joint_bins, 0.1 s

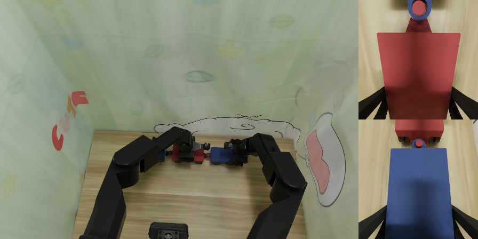R joints -61 30 85 -38 -11 63 -20, 507 -232 37, 1 60 -80, 100 0 0, 72. L joints 64 3 -94 33 52 -46 -49, 511 -47 36, 0 -13 -99, -100 2 0, 72. Camera 10 -37 1319, 47 3 -88, 5 -100 -1

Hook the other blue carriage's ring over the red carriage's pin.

128 129 128 127 128 128 128 126 128 128 128 128 128 128 128 127
